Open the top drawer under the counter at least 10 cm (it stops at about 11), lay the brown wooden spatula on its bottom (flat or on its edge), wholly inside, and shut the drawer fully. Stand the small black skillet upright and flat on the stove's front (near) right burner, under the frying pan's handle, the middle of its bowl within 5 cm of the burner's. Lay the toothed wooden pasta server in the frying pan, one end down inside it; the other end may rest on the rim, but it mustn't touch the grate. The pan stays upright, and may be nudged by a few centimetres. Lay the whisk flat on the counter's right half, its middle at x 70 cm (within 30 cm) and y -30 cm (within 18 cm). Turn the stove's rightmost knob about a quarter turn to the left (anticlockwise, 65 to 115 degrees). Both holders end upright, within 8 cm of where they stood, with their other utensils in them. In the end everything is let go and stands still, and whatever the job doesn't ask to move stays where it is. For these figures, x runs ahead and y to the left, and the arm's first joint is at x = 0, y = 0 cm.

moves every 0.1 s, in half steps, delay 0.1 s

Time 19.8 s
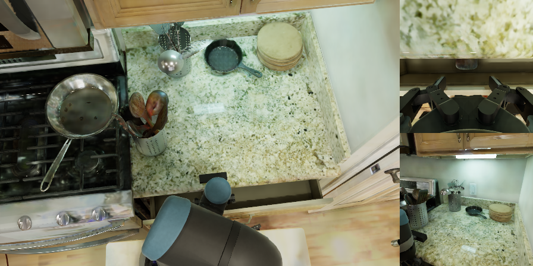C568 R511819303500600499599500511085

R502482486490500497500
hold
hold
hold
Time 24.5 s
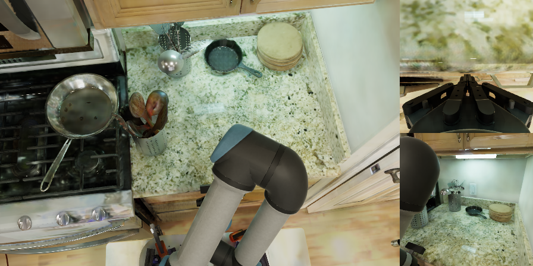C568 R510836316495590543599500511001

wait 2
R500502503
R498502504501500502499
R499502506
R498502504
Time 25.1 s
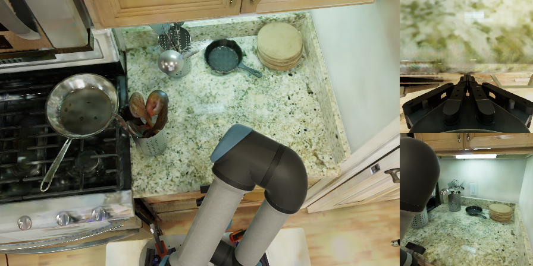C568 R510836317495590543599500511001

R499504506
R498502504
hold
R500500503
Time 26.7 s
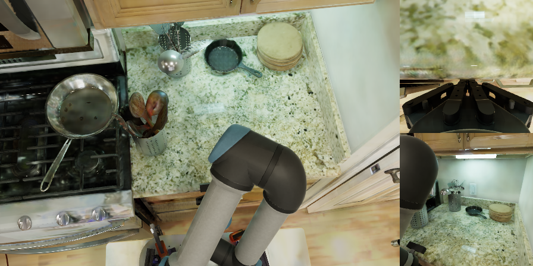C568 R509836317495590542599501511007

R508456460480500497540
R509426461478500496540
R511408467478500496540
R513386483482500496529
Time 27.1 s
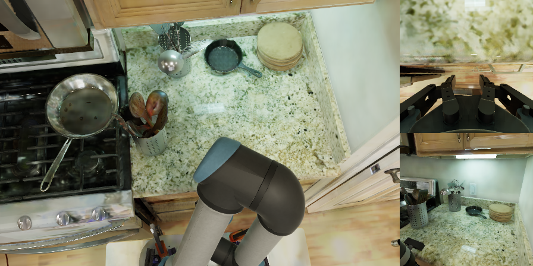C568 R511827310496595530599501511054

R513380491486500498518
R508372519494498499506
R505370541
R499378582510494500500
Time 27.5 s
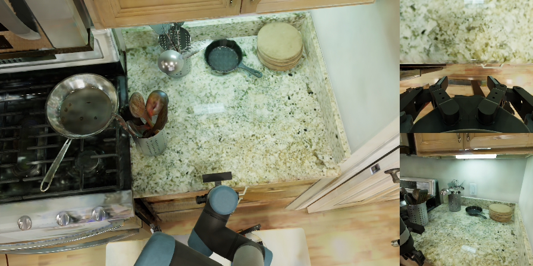C568 R512806310497597523599501511078

R497388606518494502500
R493398623524492503500
R490398623525492504500
R487402625525492504500
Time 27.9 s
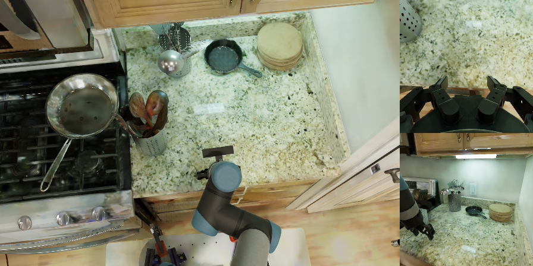C568 R512785329495594533599500515078

R483406628526492506500
R480410630526492506500
R478412631527492507500
R475416634530492508500
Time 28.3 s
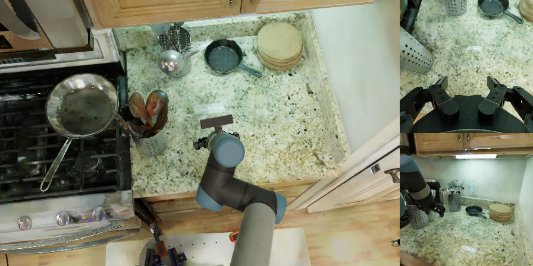C568 R508766356489586550598500521078

R474418635530490508500
R471420634531490509500
R471420634531490509500
R468426637531490509500
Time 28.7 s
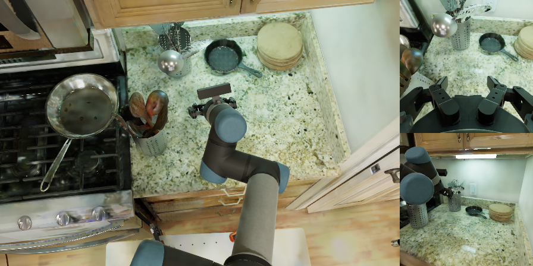C568 R504750380481573565596501527078

R464430639531490509500
R461446631529490509500
R459460621526492509500
R454480611523492508500
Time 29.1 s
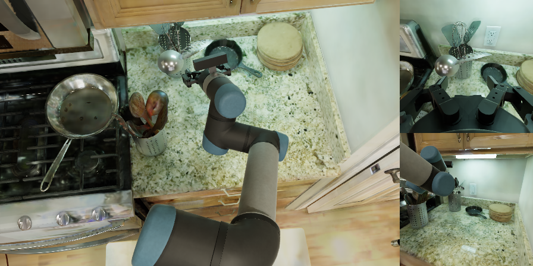C568 R498740402474560575595501533078

R450490609521492509500
R448502606520492508500
R444506604520492508500
R443510602520492508500
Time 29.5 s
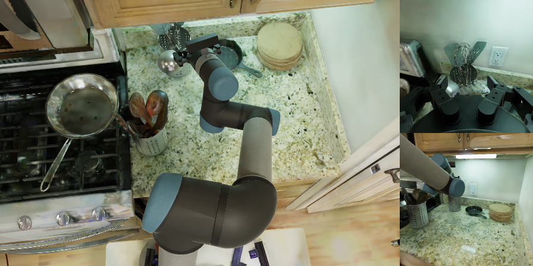C568 R489737422467548581593500537078

R443510602519492509500
R463508566512494506500
R484506529
R499504498
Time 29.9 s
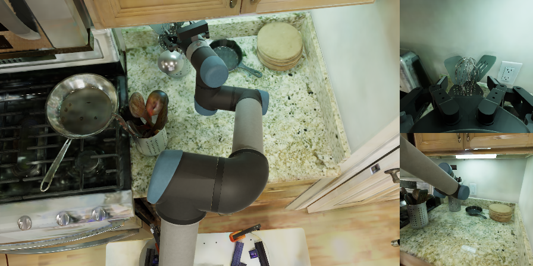C568 R481738437461537584591500542078

R500504500
R500504500
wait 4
R497508512
R490514524
R479522547
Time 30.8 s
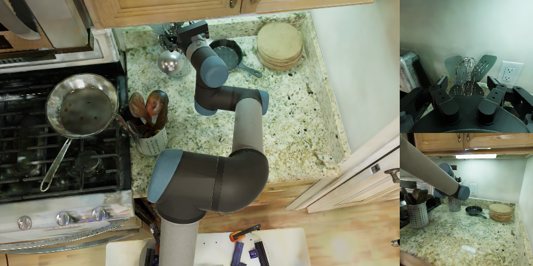C568 R480739438461537584591501542078

R473526559499500498500
R473528559
R477524551
R479520540
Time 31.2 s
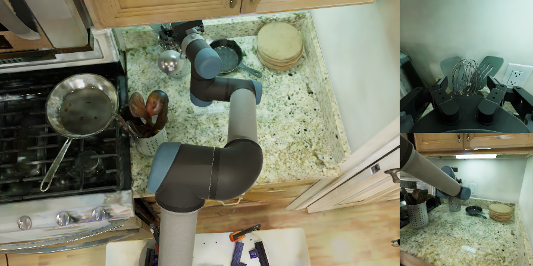C568 R476743448461538584591500542078

R481516536
R490510520
R496504508
R498502501
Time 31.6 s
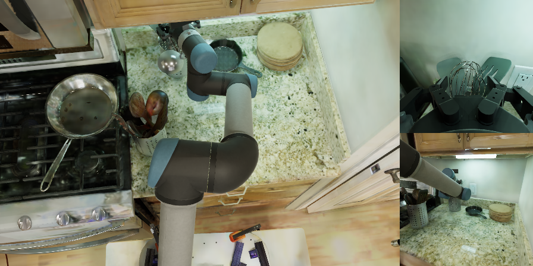C568 R474746453461538584591500542078

hold
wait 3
R500500500502500499460
R500498500502500499460
R500498500500500500460
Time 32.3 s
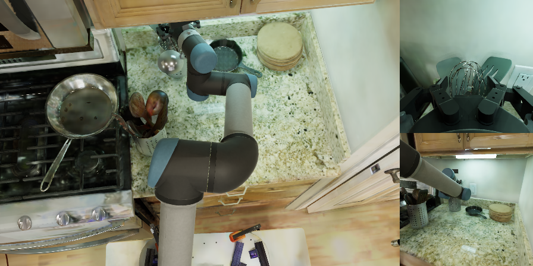C568 R474746453462538584591500542071

R500500500500500500460
R499500498500500500460
R499500498500500500460
R501492502500500500460
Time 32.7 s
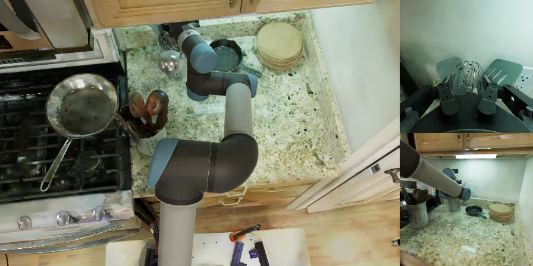C568 R474746453462538584591500541057

R501482504
R503464508
R506450508
R511430505508502501490
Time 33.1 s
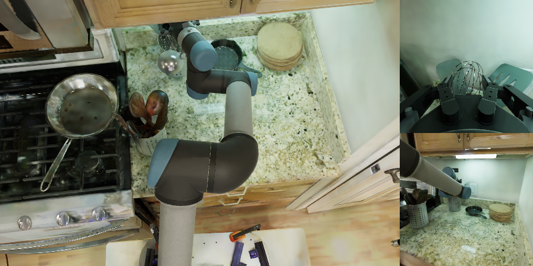C568 R474743454462538584591500542057

R514422500515502504490
R523414484526504509490
R529414472533506511490
R535416453539508514490
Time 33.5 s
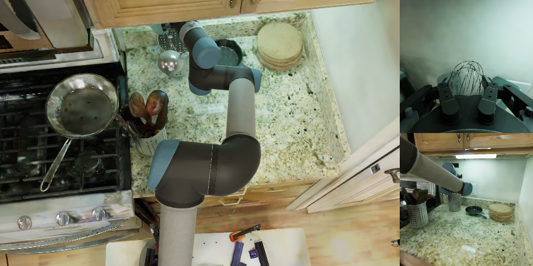C568 R476731453462529588592499540057

R538422443542508514490
R540430429542508514490
R541436426540508515490
R540442422538508515490
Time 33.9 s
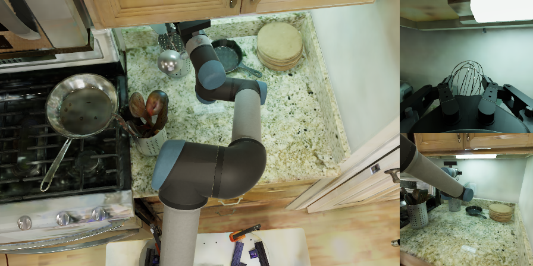C568 R482719443465502594594498535057

R540446422537508513490
R541450419533508511490
R541452416530506511490
R541454416529506509490
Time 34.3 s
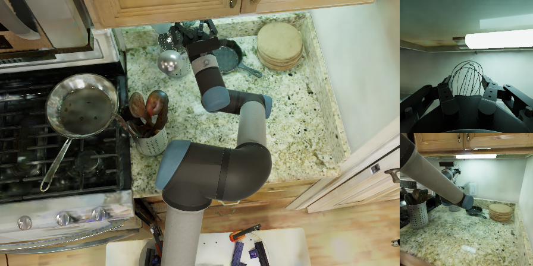C568 R489711429470479593595499530057

R541454416529506509490
R526466447519504506490
R513480473510502503490
R502490496
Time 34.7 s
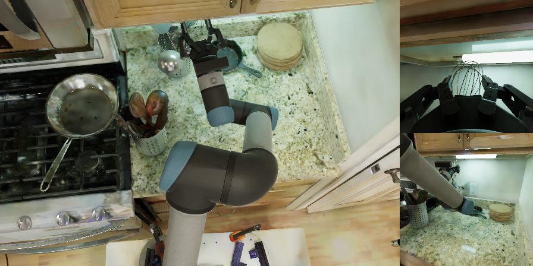C568 R495706417474465590596500528057

R502492496
R503492498
R502492496
R500494497
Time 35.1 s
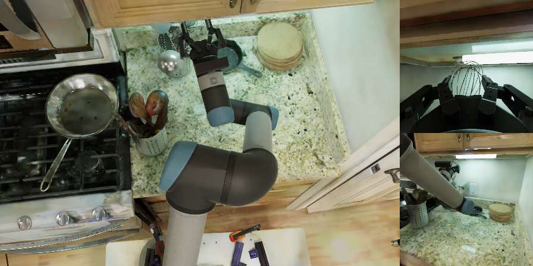C568 R495705417474465590596500527057

R499496498
hold
hold
R523498501
R547496503
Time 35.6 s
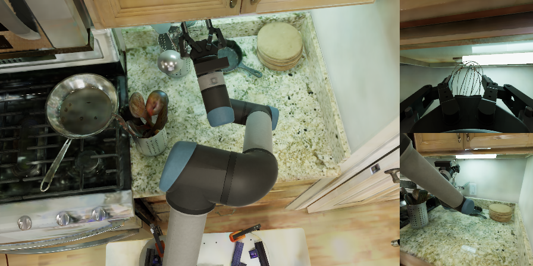C568 R496705416474464590596500527057

R586494507
R609494511
R627498512
R627500512
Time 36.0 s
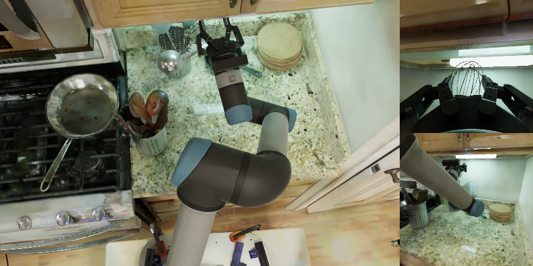C568 R510703417474464590596499527057

R627512509492500496490
R627520509485500493490
R621544504470498485490
R614554502460498479490
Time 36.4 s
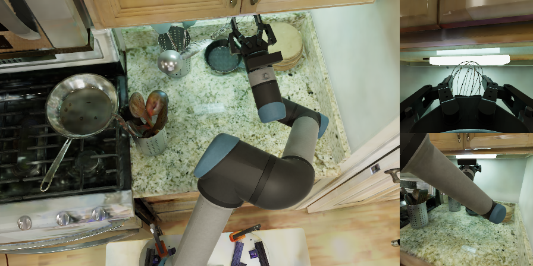C568 R533704419473470592596498527057

R598564496453498475490
R587562494453500475490
R580564492453500475490
R582564491454498474490
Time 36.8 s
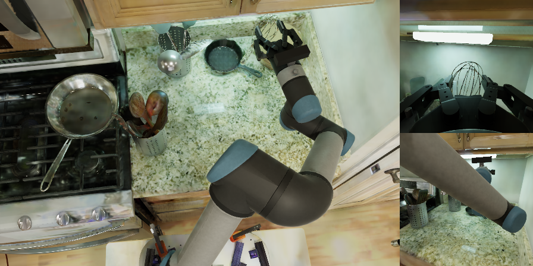C568 R553717418470506595595491530057

R579564490453498475490
R575564488453498475490
R568568485452500478490
R566570485450502479490
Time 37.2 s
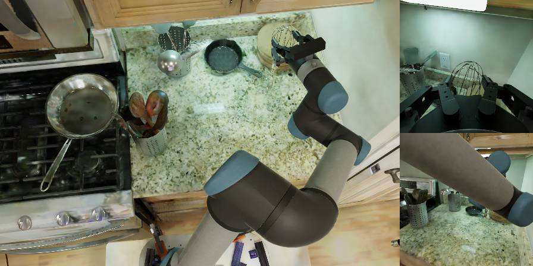C568 R565727417472535590593486534057

R558572485450504482490
R554572486450504482490
R544576483450504485490
R539578482450504485490
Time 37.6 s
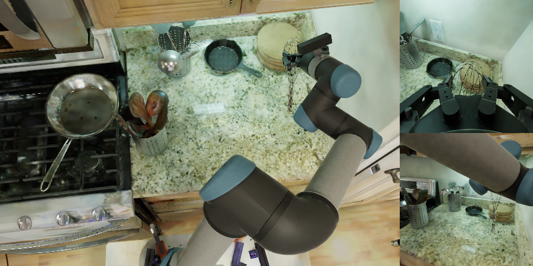C568 R577742414481567572592487537057

R533584481448506486490
R529586482447506488490
R524592483446508490490
R523598481446508490490
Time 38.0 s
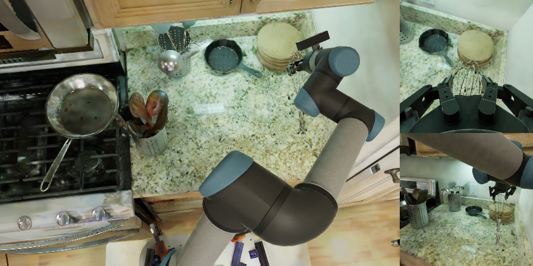C568 R582754410489586550592490537057

R520606483449508490490
R516610484451508491490
R508614487457506494490
R503614488459506495490
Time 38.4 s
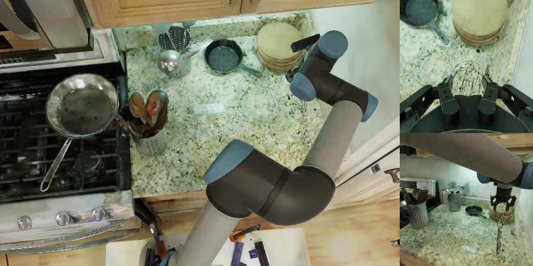C568 R586772407497598521594495534057

R502612489463506497490
R500608490467506494490
R500586493476504497490
R497566495484502499490
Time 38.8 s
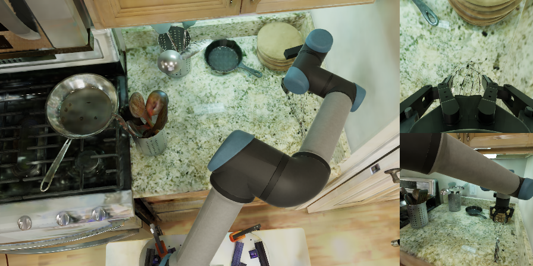C568 R587790406501600500595499531057

R498552497490500500490
R496552498490500500490
R497536500493500500490
R497522500
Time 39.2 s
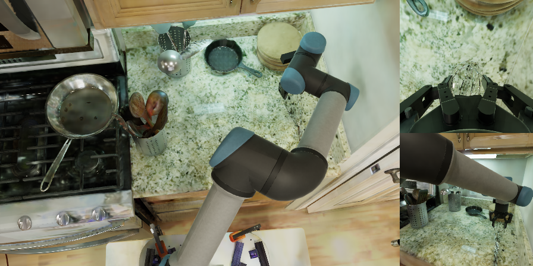C568 R587799405502600493595501531057

R496510498
R498510497
R498510497
R499510498
R499508498
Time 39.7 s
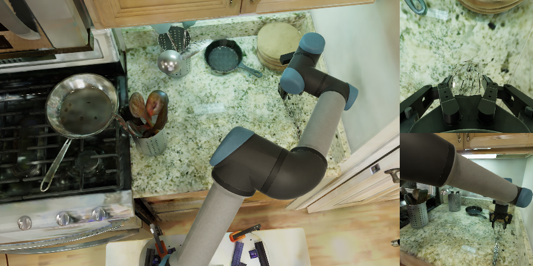C568 R586799405502600493595501531057

R499506498
hold
hold
R499502498500500500523
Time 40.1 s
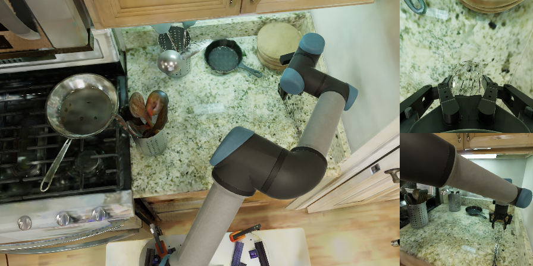C568 R586800405501600492595501531057

R499502498500500500523
R500500500500500500523
R500498500500500500518
R500486500500500500506
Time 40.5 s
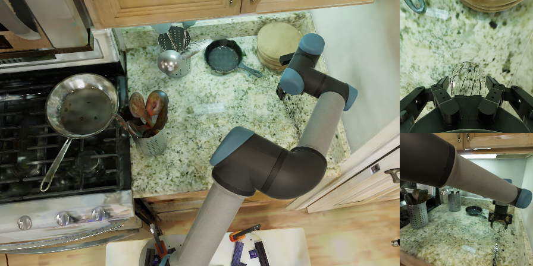C568 R586800405501600492595501531077

R500476500
R498444504
R495418506
R472412515505518506500
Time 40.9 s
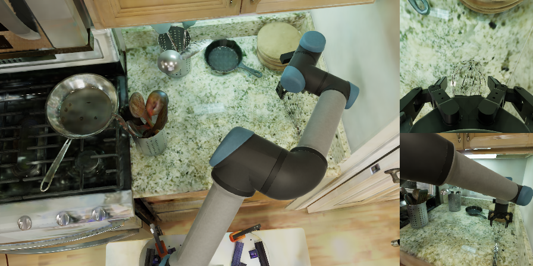C568 R586796405501600491595502531080

R452426522507534513500
R438452527507548517500
R438466527507548517500
R437478525507550517500
